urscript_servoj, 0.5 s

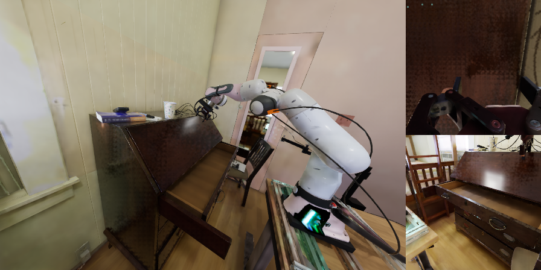R joints -16 50 -26 -58 42 127 46, 772 -412 233, 47 -2 -88, 88 -4 47, 86. Camera 348 584 438, 32 -89 -32, -91 -39 16
servoj([-0.2853, 0.8774, -0.4570, -1.0103, 0.7253, 2.2145, 0.7980])
rq_move(6)

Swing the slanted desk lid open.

servoj([-0.2814, 0.8688, -0.4456, -1.0503, 0.7377, 2.2590, 0.7683])
rq_move(7)
